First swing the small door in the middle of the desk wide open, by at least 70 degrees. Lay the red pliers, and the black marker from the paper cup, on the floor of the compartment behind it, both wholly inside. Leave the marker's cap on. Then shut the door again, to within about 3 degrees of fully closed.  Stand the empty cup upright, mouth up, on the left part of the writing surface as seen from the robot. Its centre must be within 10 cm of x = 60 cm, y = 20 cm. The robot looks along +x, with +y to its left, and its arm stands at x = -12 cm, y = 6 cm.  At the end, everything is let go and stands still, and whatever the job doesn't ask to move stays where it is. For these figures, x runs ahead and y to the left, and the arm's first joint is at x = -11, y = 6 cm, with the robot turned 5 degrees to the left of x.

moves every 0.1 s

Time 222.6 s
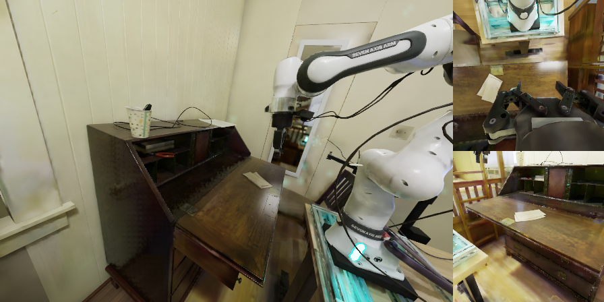C518 R561537383516598487452496412088e657442344

R484504517505501507500
R469507535510502515500
R458511550514503520500
R456513558516503522500
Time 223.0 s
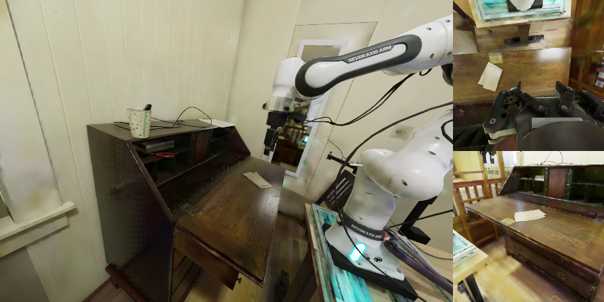C518 R550538392500600496451497413088e656442344

R456514561517503523500
R456514561517502523500
R456515560517502522500
R456515560517502522500
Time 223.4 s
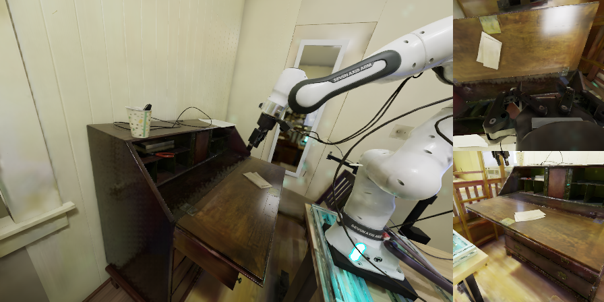C518 R535541409474596513448498415088e650440347

R456516560516502521500
R455517561516502520500
R454519561515501519500
R453520561514501518500
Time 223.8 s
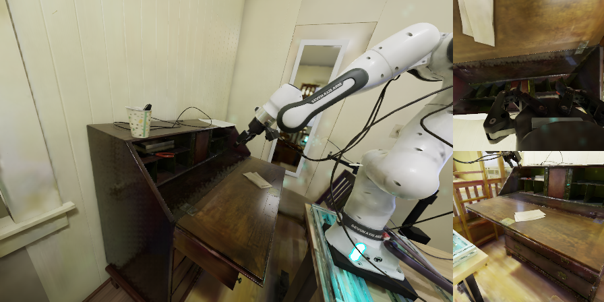C518 R522544423456586527446498416088e639439353

R453522559513500516500
R451521559512500515500
R447522558511500514500
R445523558510500514500
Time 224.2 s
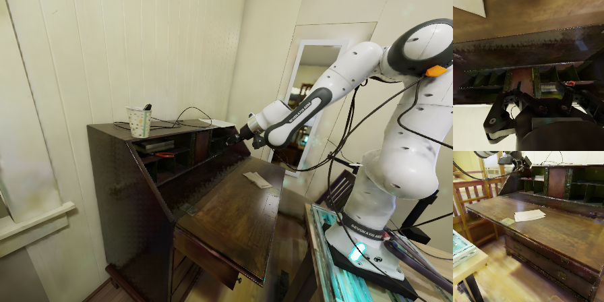C518 R509550440441571538445500416088e618443367

R443527560508500513500
R442529561507499512500
R441530562507499511500
R441529562507499511500
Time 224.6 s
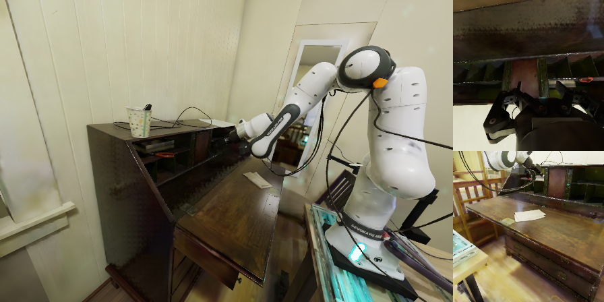C518 R496557454435563543445501416088e602452379

R443526555506499510500
R445523549505499509500
R452516539503499507500
R458510532502499506500
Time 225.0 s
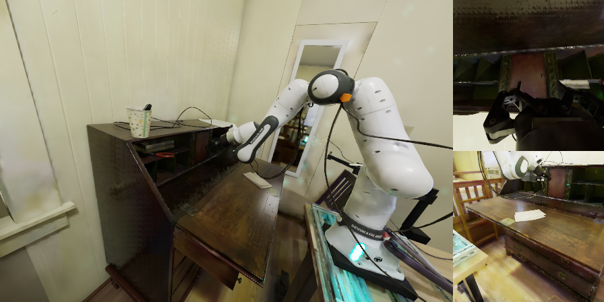C518 R482565468431556546445501416088e589467390

R470504522501499504500
R481501514500499503500
R490500509
R495499505
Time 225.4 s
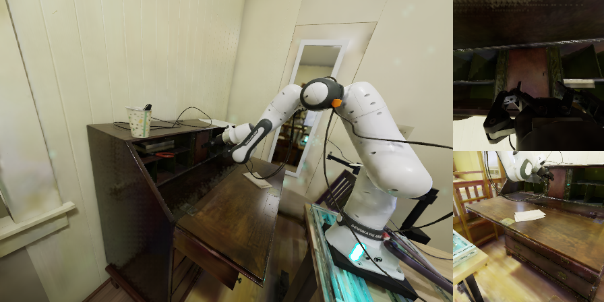C518 R476565472429553546446501416088e586472393

R497500504
R497500503
R498501503
R499502502
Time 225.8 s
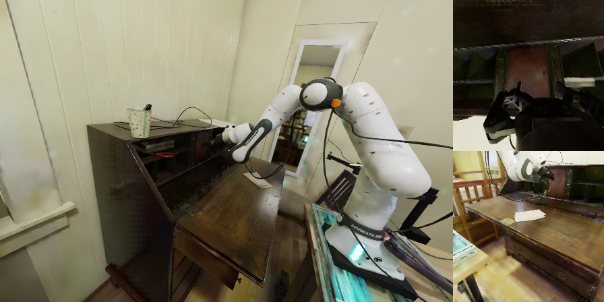C518 R476565472428553546446500416088e586473394

R499502501
hold
hold
hold
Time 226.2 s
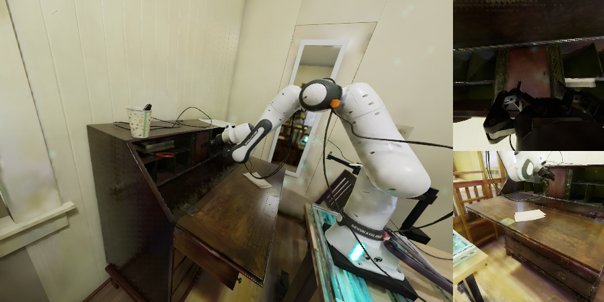C518 R475565473429553545446500416088e586473394

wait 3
R497502501
R493505503
R488505505
R485504507
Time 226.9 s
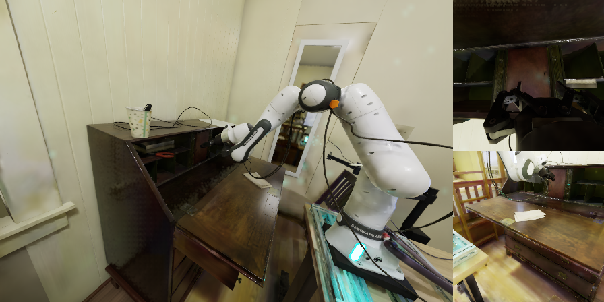C518 R474566473429554545446500416088e585474395

R483502508
R483501508
R484501507
R486501507
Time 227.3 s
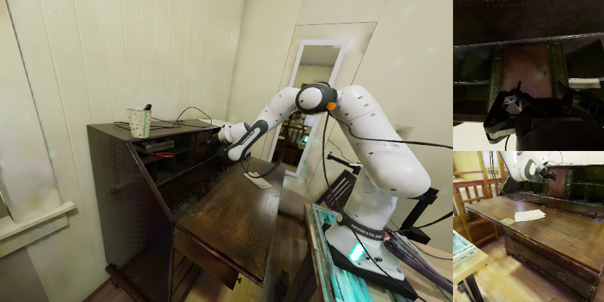C518 R470566475429554545446500416088e584477396

R488501506
R488501506
R489501505
R490501505
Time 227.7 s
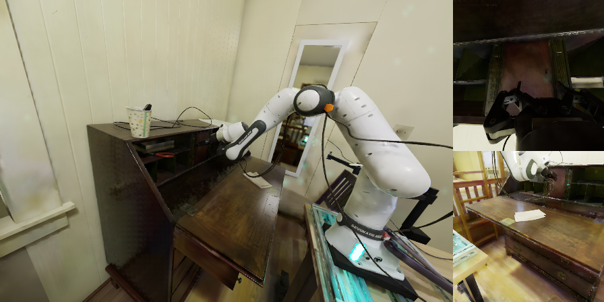C518 R467566477429554545446500416088e583479396

R490502504
R491502504
R491502504
R491501504
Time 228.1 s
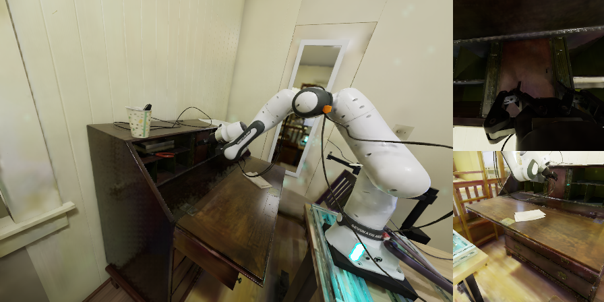C518 R465566478429554545446500416088e582480397

R491501504
R491501504
R491501504
R491501504
R492501504
R493501503
R494501503
R496501504
R497501505
R498501506
R499501508
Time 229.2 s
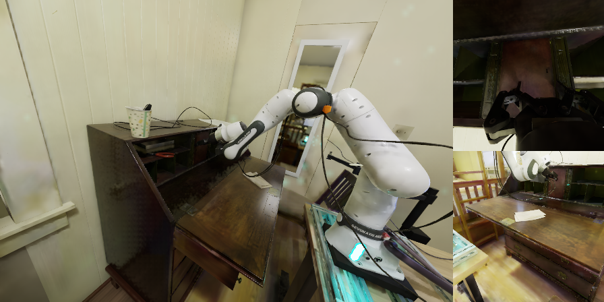C518 R465567478429554545446500416088e583480397

R500501509
R500501510
R498501509
R499501511
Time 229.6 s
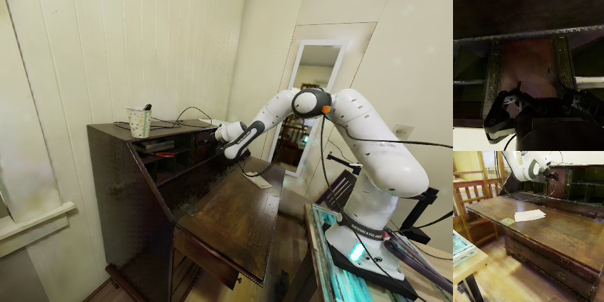C518 R465567479429554545447500415089e583481399

R500501513
R501501514
R502501515
R502501515
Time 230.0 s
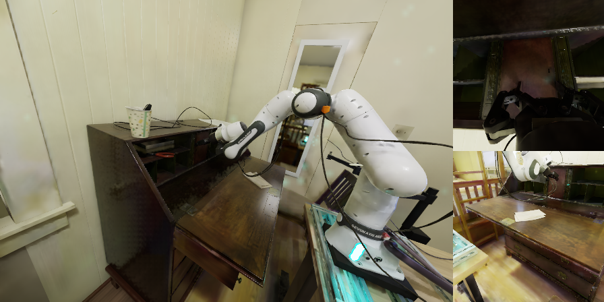C518 R465567479428554544448500415089e584481399

R503501515
R503501515
R503500515
R503500515
R503500515
R500500500500500500500
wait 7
R501500504
R502500507500501500500
R503500511
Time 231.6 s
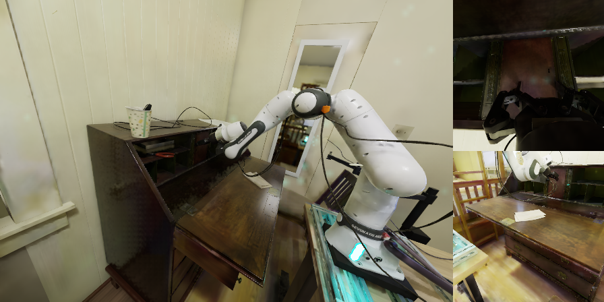C518 R465567479428554544448500415088e584481400

R504500515501502501500
R508500514
R512500513
R517500511
R523500509
R530500507
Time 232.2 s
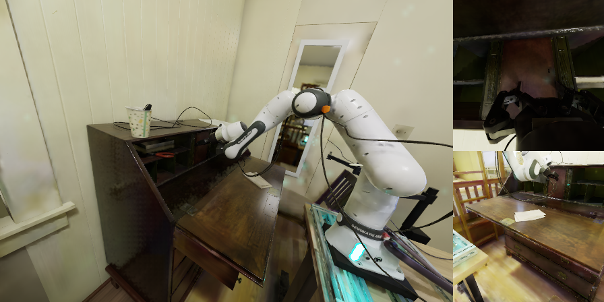C518 R465567479428554544448499415088e584481400

R537500505
R543500504
R547500504500503499500
R551499506500503498500
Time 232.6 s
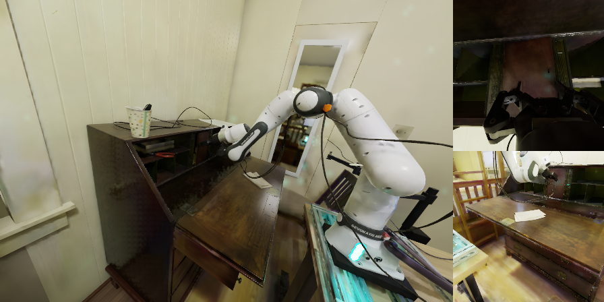C518 R469567477426552543449499414089e586479400

R554499508499504497500
R556499510499504497500
R557499512499504497500
R549498514500504498500
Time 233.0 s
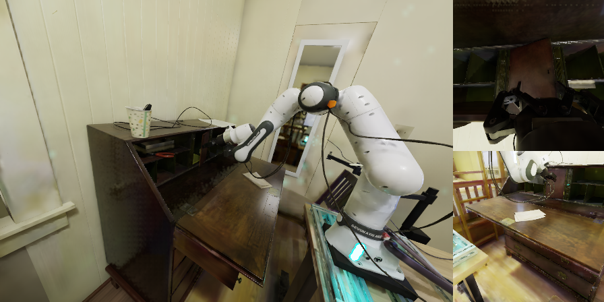C518 R476567476427554542450499414089e589475400

R540498515500504498500
R532498516500505499500
R527498517500505499500
R524498517501505500500
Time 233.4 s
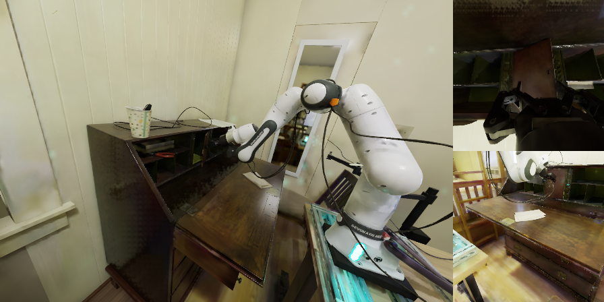C518 R481567475428555542450499414089e592473400

R523498517501505500500
R522498517501504500500e509495504
R522498517501504500500e509495504
R522498517501504500500
R521497517502504499500
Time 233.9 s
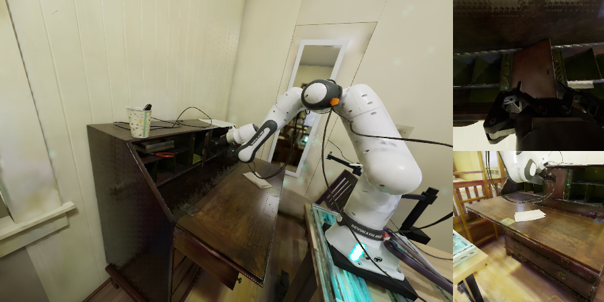C518 R481567475427555541449498414089e592473400

R521497518502504499500
R520497518502504499500
R515497509502506498500
R509497500502507498500
R502498492501510497500
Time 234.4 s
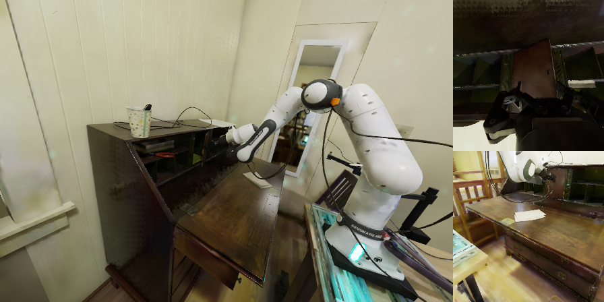C518 R481567475428555543448497415089e591473400

R497498485501510497500
R490498486501515496500
R485497490500519495500
R496495503500521495500
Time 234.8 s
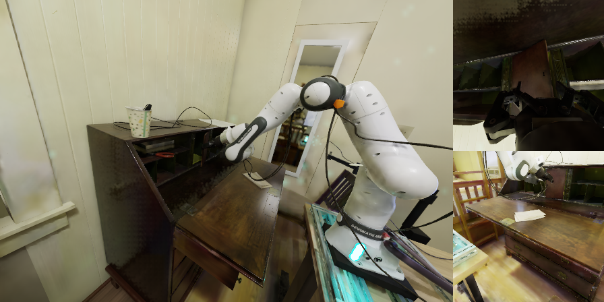C518 R477569472438558553433497426088e581473386

R504492515500521496500
R517494520502516497500
R526496521503511498500
R530499516504506498500
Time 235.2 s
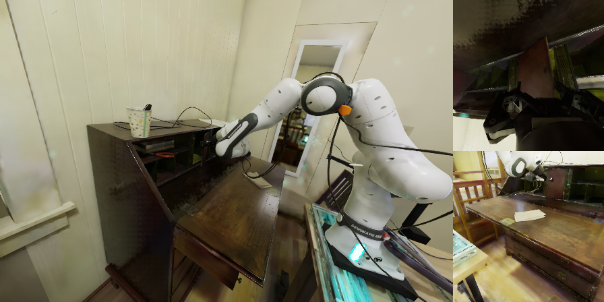C518 R479567475448560561423497436088e575474374

R534500510503504498500
R538498507502504499500
R544495506502504499500
R547492506502503499500
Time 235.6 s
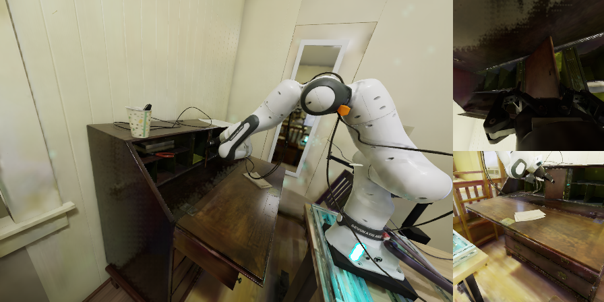C518 R484569477451560563421499439088e575473375

R549490504
R549489505501501499500
R549489505500501499500
R550489509
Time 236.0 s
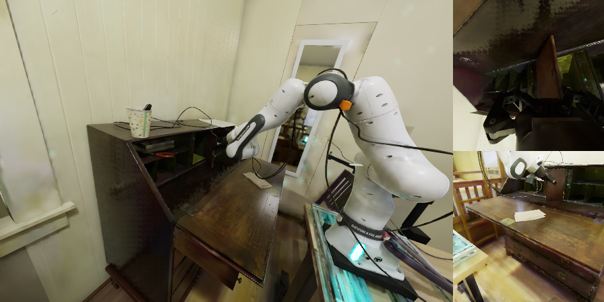C518 R497570482454561564419501441088e580469379

R549489511499501500500
R547489518
R545489524499501500500
R541490528499501500500
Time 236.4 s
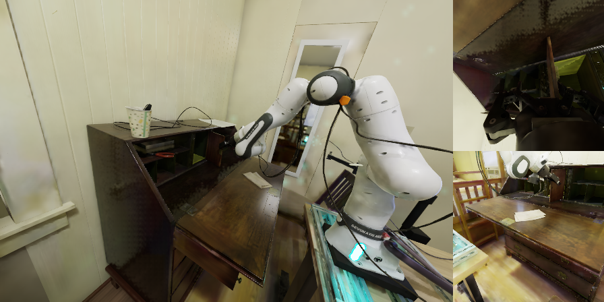C518 R509569491455563564419501442088e587466386

R537491530498500500500
R529492525
R522492521
R518492499497499499500
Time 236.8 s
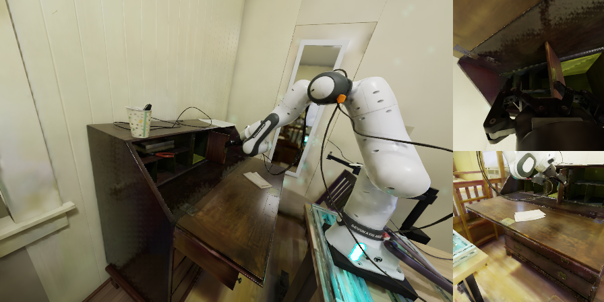C518 R518569500456564563419501442088e594465393

R517493479495498497500
R505490454495495497500
R497486436495492498500
R486482424497489498500
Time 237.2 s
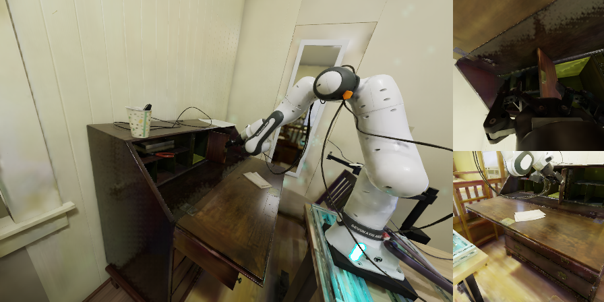C518 R517567492453567558422500438088e597461391

R480480419498487498500
R475479419499486498490
R473480422500485499490
R472481426502485500493
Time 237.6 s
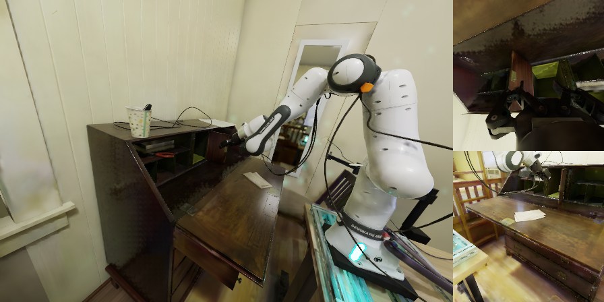C518 R504563470445567550431498428078e599456382

R471483429503485500500
R469483432504485501500
R467482433505485502500
R464482436505483503500
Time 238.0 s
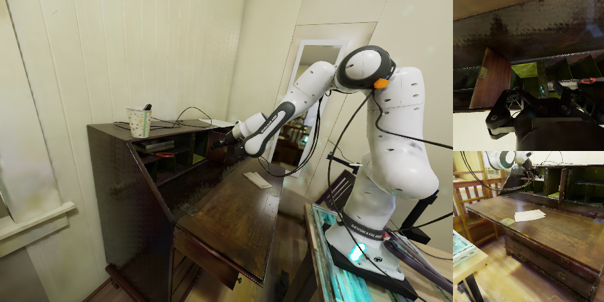C518 R491559449437566542443498418078e599453377

R462482438505482504500
R458482444505479505500
R453482450505478507500
R449484463504476508500
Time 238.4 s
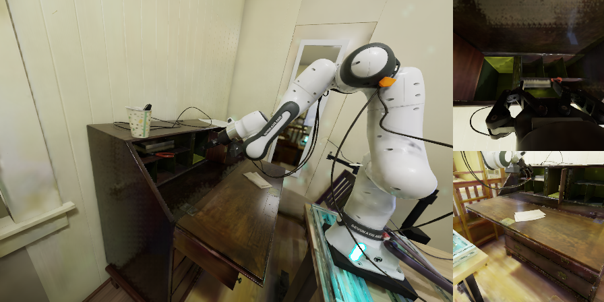C518 R477555429427563528464500407078e598454378

R445488474503475509500
R442494482502476509500
R439497487501478509500
R440501487500485507500
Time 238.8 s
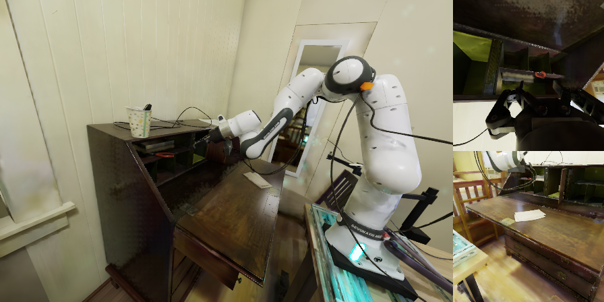C518 R463553421419558510489502401078e597460389

R441503485499492506500
R456503487498496504500
R471502487499497502500
R484501493
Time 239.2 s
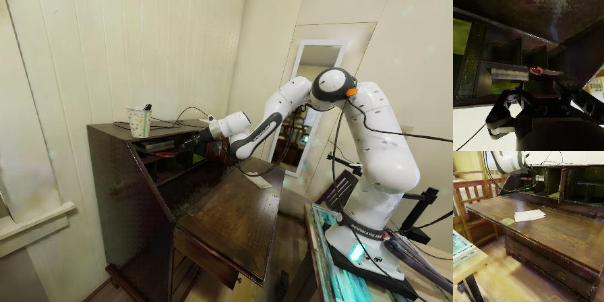C518 R452553418417555505493499400078e592468395

R493500498
R496500498
R498501497
R498501497
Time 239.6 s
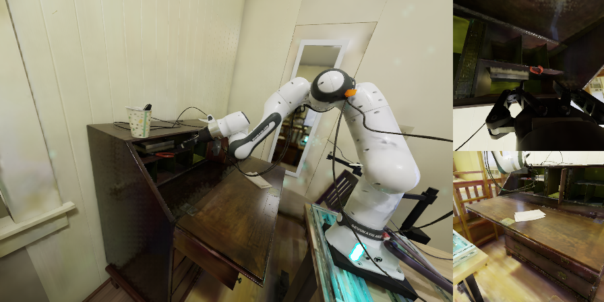C518 R450553418416555505493500400078e592469396

R498501497
R498501497
R499501498
hold
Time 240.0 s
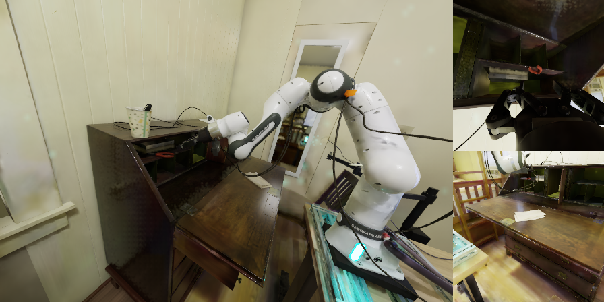C518 R450553417416555505494500400078e591469395

hold
hold
hold
hold
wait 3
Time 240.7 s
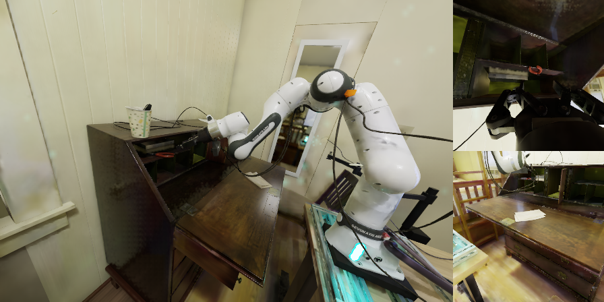C518 R450554417417555505494500400078e591469396

hold
hold
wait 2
R495505501500495502500
R490511504499489503500
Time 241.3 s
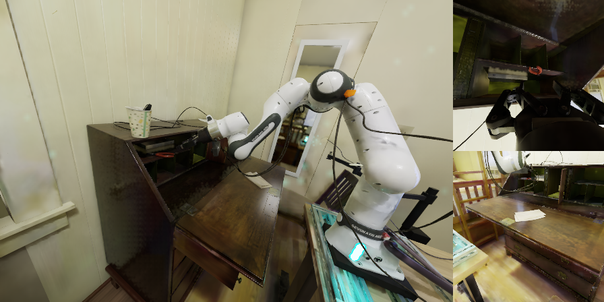C518 R450555416417555503497501400078e592471398

R487515506499485504500
R486513514497485507500
R483507521496486510500
R479503520495486511500
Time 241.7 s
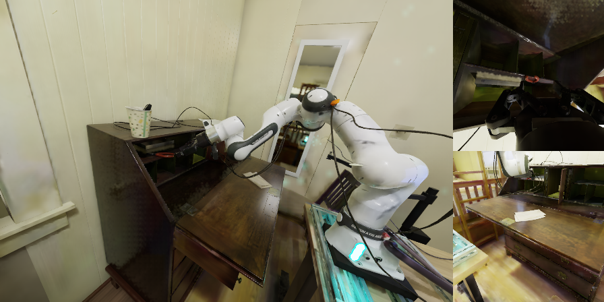C518 R449562416419558492512502401078e600486416

R472501514495489511500
R467500508495491511500
R465501503496495509500
R465500500497497506500
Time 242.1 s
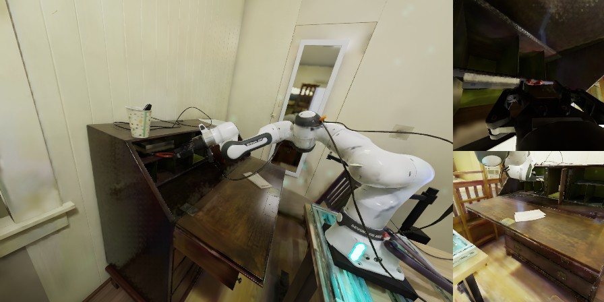C518 R441567417417551480523500403078e603512426

R468497501498500504500
R500500500500500500500
R500500500
R505499501
